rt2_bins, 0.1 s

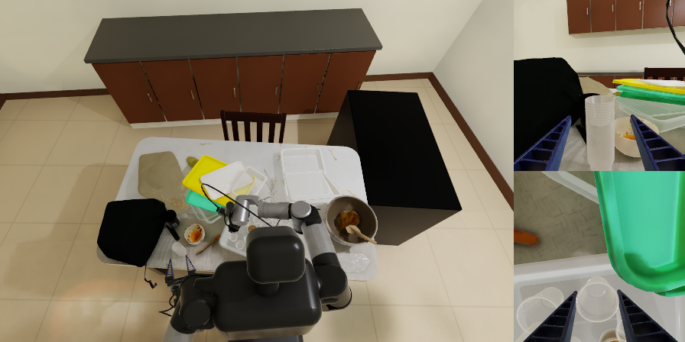R 367 110 37, 12 21 -97, 87 -50 0, 48. L 193 374 128, 95 17 26, 18 -98 0, 70. Camera -88 31 1330, 52 -4 -85, -7 -100 0

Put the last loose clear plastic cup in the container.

0 128 128 133 128 128 128 137 128 128 128 128 128 128 82
